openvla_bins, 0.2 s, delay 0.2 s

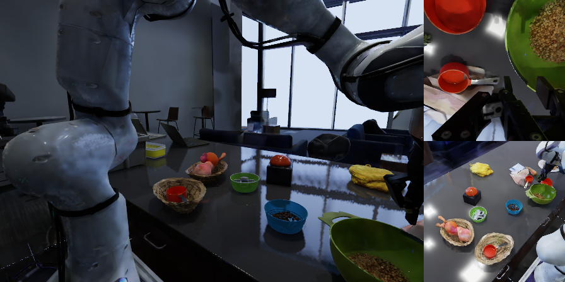R 397 144 385, 18 91 37, -96 7 28, 36. Camera 370, -2 -98 -21

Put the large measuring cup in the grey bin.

142 134 109 130 128 127 103
